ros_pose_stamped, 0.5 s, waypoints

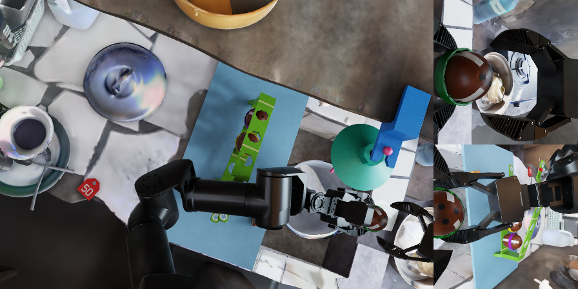R 339 -212 433, 14 86 -50, 99 -14 4, 82. L 341 -198 383, 10 -88 -47, -99 -7 -9, 60. Camera 217 299 1380, 16 -7 -98, 33 -94 12
right_pose: {position: {x: 0.3394, y: -0.2117, z: 0.4332}, orientation: {x: -0.647, y: -0.576, z: -0.388, w: 0.316}}
right_gripper: {position: 0.0820}
left_pose: {position: {x: 0.3408, y: -0.1978, z: 0.3826}, orientation: {x: 0.612, y: -0.601, z: 0.400, w: 0.323}}
left_gripper: {position: 0.0597}

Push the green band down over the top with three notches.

right_pose: {position: {x: 0.3355, y: -0.2243, z: 0.4538}, orientation: {x: -0.646, y: -0.577, z: -0.386, w: 0.318}}
left_pose: {position: {x: 0.3409, y: -0.1978, z: 0.3823}, orientation: {x: 0.612, y: -0.601, z: 0.401, w: 0.323}}
left_gripper: {position: 0.0187}
